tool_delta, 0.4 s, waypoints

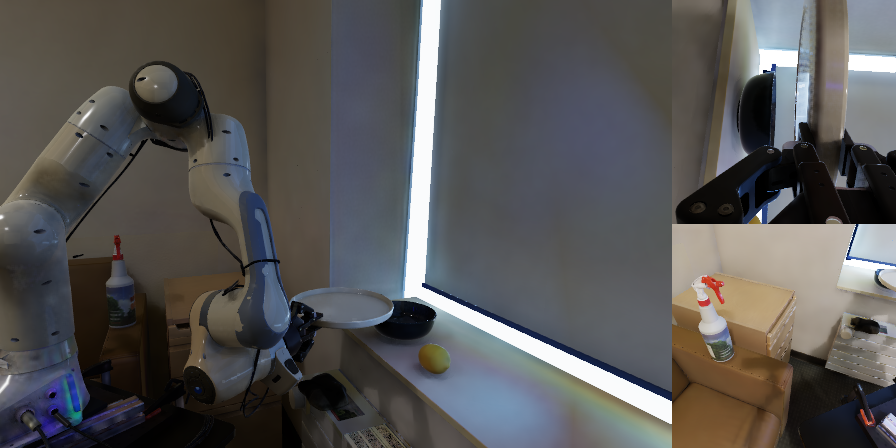R -43 352 900, 50 1 87, 1 -100 0, 21. Camera 516, 0 14 99, 100 0 0

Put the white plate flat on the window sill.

R330499453499464500479
